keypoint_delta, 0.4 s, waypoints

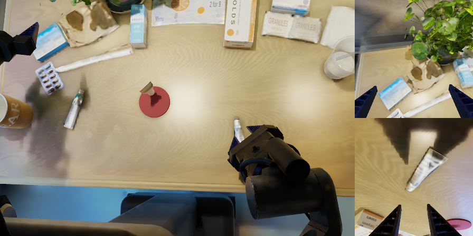R 55 769 60, -13 93 35, -79 12 -60, 37. L -432 582 288, 11 59 80, 99 1 -14, 103. Camera 846, -13 98 13, 99 13 0

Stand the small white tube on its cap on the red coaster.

R485500503534514463505503503
